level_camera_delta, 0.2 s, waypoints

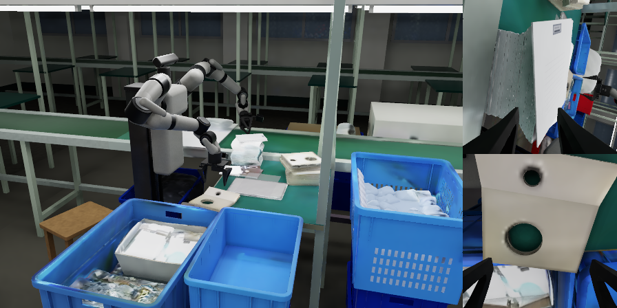R -70 706 1589, -1 100 -2, 93 0 -36, 89. L 95 662 2206, 17 48 -86, 6 -88 -48, 36. Camera 812, 0 34 94, 100 0 0

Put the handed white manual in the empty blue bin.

R499501502 L500512490493497500496
